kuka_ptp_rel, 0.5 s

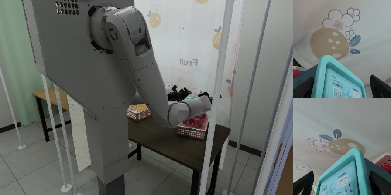R joints -22 -7 11 61 -60 -27 13, 785 -101 244, 79 56 -25, 13 -54 -83, 78. L joints 13 -3 -17 -72 62 -8 -14, 747 37 248, 97 -6 -23, 17 -51 84, 78. Torso joints -116. Base. Head 0 62. Camera -376 -756 723, 62 71 -34, 76 -66 0

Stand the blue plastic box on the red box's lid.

R: PTP_REL {A1 -0.40, A2 0.11, A3 0.18, A4 -1.16, A5 0.19, A6 0.53, A7 0.89}
R: GRIP(77.9)
L: PTP_REL {A1 0.03, A2 0.32, A3 0.19, A4 0.62, A5 0.21, A6 -0.31, A7 0.58}
L: GRIP(77.8)
